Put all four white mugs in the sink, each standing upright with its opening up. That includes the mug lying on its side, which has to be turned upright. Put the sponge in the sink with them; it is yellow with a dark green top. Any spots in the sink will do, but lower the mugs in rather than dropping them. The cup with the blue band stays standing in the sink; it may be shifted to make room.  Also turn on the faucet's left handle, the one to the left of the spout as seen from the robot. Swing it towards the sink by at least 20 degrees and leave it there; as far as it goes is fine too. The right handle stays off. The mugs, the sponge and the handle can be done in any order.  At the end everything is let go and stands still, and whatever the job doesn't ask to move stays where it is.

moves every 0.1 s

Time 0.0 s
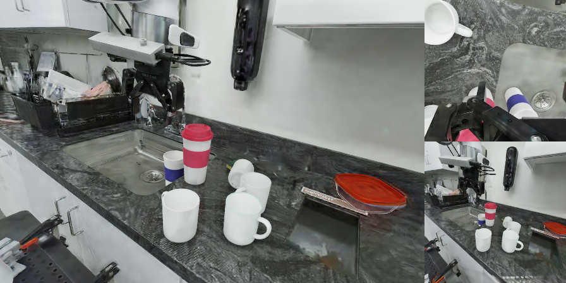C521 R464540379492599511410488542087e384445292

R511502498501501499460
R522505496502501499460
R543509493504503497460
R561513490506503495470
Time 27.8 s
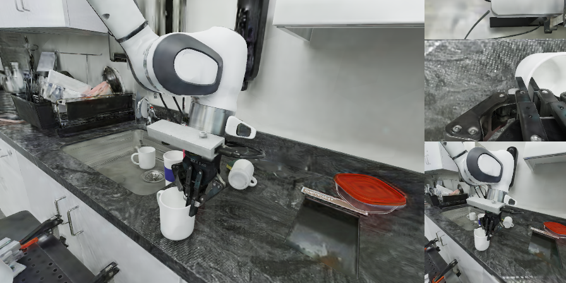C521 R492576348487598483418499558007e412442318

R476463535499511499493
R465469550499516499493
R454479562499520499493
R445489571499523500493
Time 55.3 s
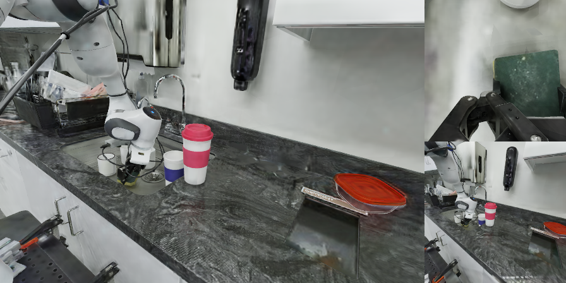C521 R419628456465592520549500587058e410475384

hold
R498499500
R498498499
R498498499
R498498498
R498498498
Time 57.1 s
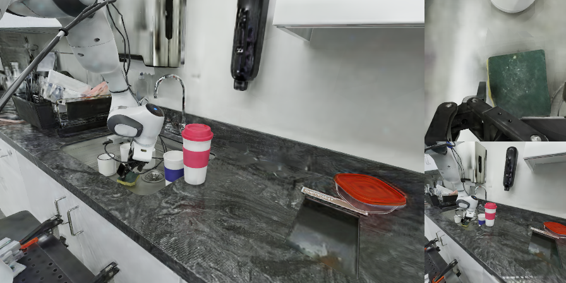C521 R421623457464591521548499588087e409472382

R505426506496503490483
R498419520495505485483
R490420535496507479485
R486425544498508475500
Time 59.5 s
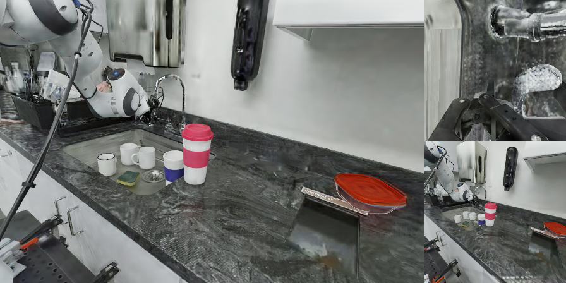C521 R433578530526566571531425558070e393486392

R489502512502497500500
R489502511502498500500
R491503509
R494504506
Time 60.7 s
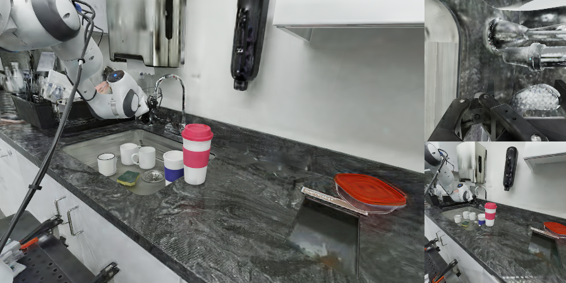C521 R430579533524564573530424557070e393489393

R501500498
R501500497
R501500497
R499500490
R496500483
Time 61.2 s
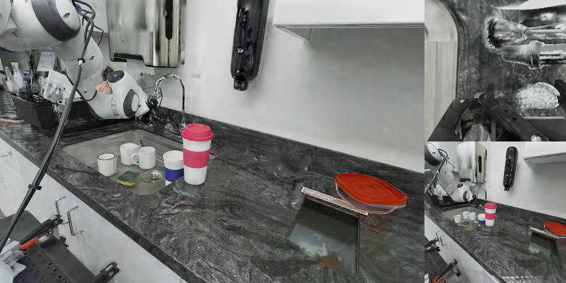C521 R430579533524564573530424557070e393489393

R493500475
R490499469
R488497465
R488496463
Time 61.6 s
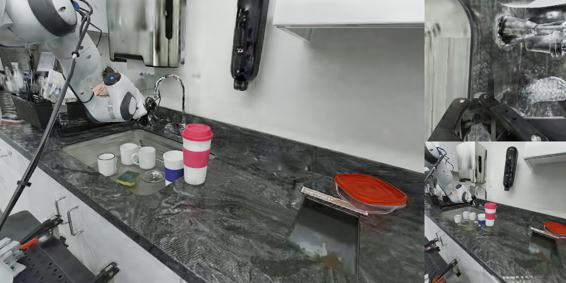C521 R429579528525563574529423556070e391486392

R488496461
R488498460
R488499462
R488500464
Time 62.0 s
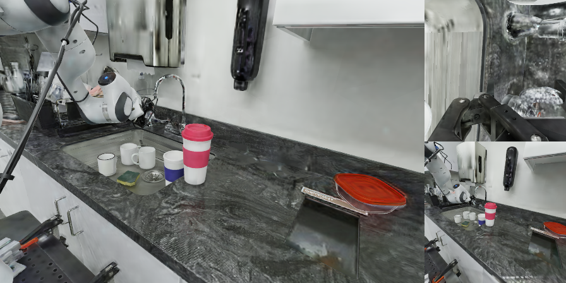C521 R428578520525562574530422556070e390481389

R488501470497500501500
R487502475497500501500
R486495475497500500517
R485487474497499500517
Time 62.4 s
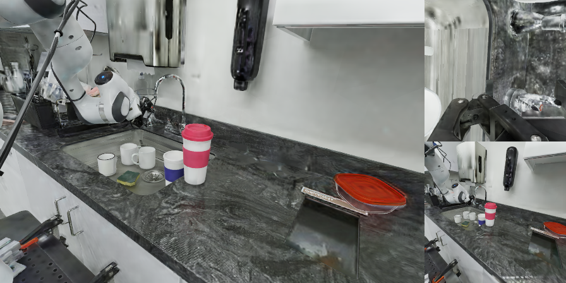C521 R426577516525563574530423556077e389477386

R483477466497499500515
R485466459497500500505
R488463454
R487464451
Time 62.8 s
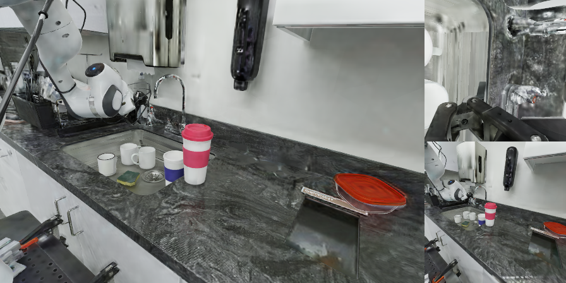C521 R422570509524563574531423555087e386469380

R488471454497499499500
R490477459497499499500
R494486469497499499500
R497492478
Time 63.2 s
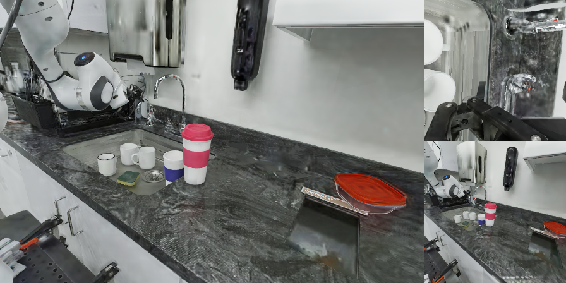C521 R419563501524563574531423556087e385462373

R499496484
R500498489
R500498491
R499498492
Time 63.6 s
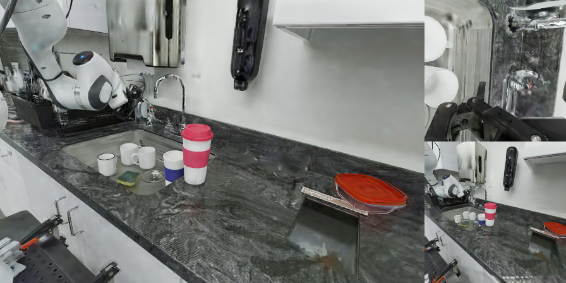C521 R420563499524564573531424557087e385460371

R498497493
R498498495
R499499497
hold
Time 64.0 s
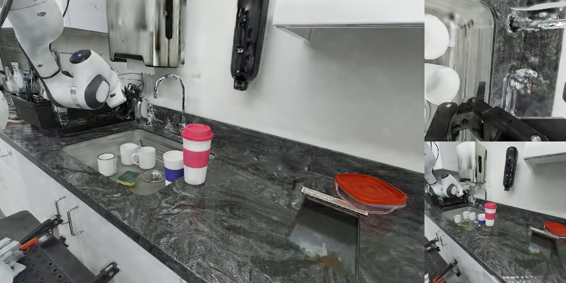C521 R419562497524564573530424557087e384459370

hold
hold
hold
hold
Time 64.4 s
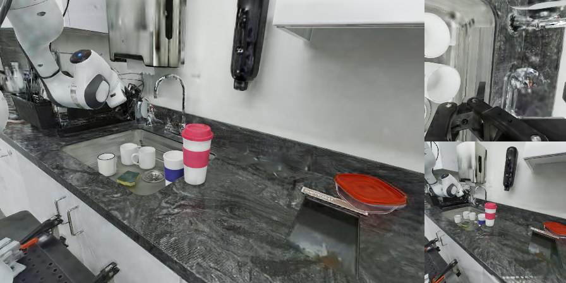C521 R419562497524564573530424558087e384459370

hold
hold
R500499502
R500499502
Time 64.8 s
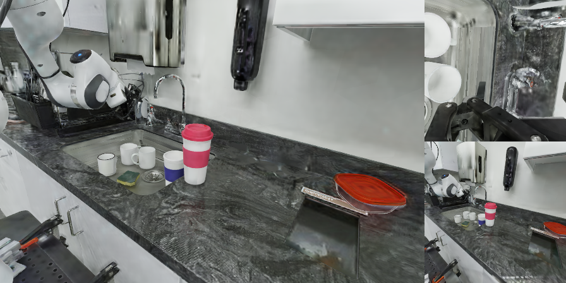C521 R419562497524565572530424558087e384459370

R500499502
R500499502
R500499502
R500499502
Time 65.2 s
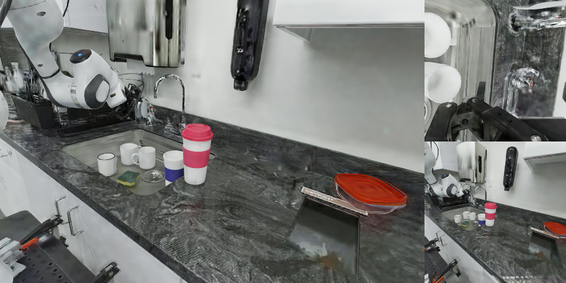C521 R419562497524565572530424558087e384459370

hold
hold
hold
hold
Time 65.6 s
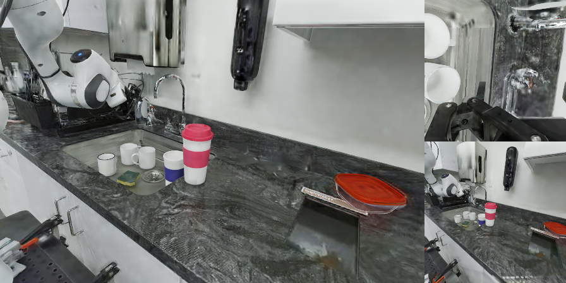C521 R419562497524565572530424558087e384459370

done
